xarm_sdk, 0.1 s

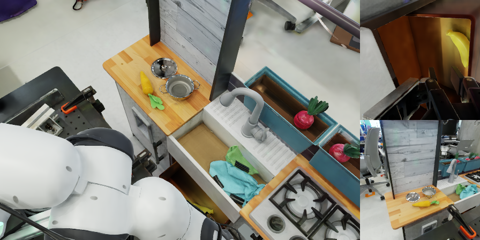R 433 -302 -200, 62 31 -72, -77 11 -63, 28. Camera 248 -392 881, 30 37 -88, 78 -63 0
arm.set_servo_cartesian([433.3, -301.6, -199.6, -138.9, 18.0, -83.1])
arm.set_gripper_position(265)

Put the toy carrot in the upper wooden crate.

arm.set_servo_cartesian([426.9, -294.5, -163.8, -138.0, 15.5, -68.4])
